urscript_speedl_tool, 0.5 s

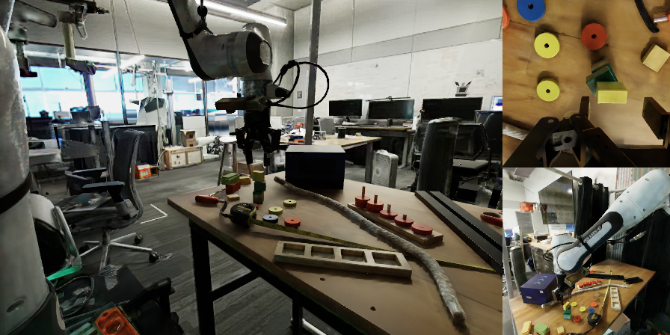R 16 142 723, 0 100 -1, -79 1 61, 51. Camera 259, 0 21 98, 100 2 0

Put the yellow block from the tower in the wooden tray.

speedl(in_tool([-0.001, -0.001, 0.031, 0.00, 0.00, 0.00]), a=5)
rq_move(96)
